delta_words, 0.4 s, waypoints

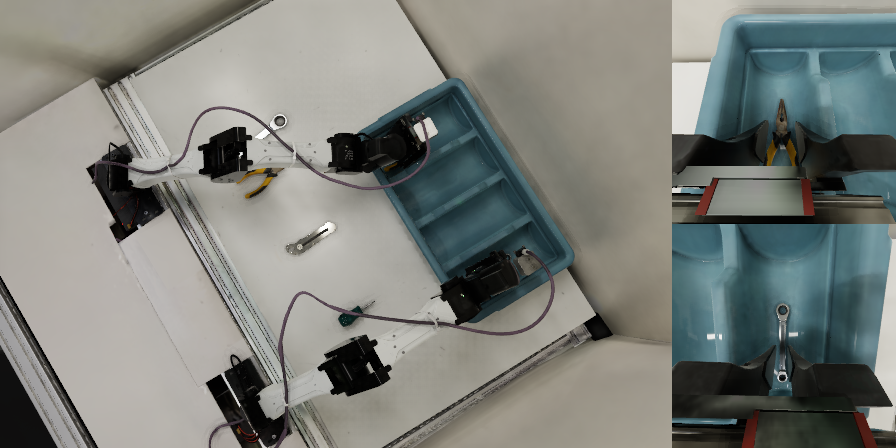R 369 1299 48, 59 73 35, 51 0 -86, 19. L 202 1290 365, 78 43 46, 50 0 -86, 46. Camera 1340, 0 99 12, 100 0 0

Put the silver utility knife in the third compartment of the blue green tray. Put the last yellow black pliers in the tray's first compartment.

R left 65 up 101 away 7 tipright 1 close 1 L left 29 up 89 near 4 tipaway 2 tipright 4 close 1
